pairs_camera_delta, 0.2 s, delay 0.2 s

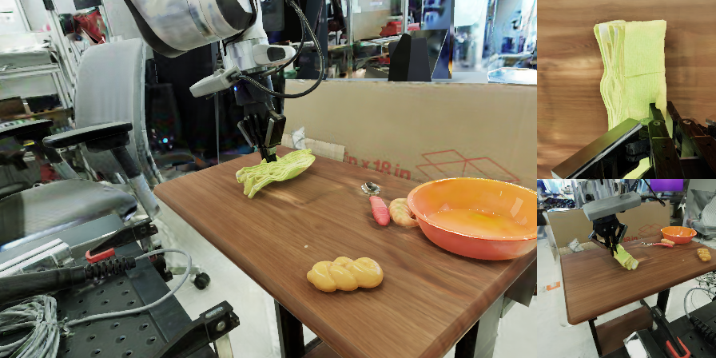R 2 -38 668, 21 95 24, -56 -8 83, 9. Camera 258, -12 -92 -38

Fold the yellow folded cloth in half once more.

position x=-2 y=-11 z=-2 rotation rx=-0.2 ry=+0.1 rz=-0.2 grip=-8
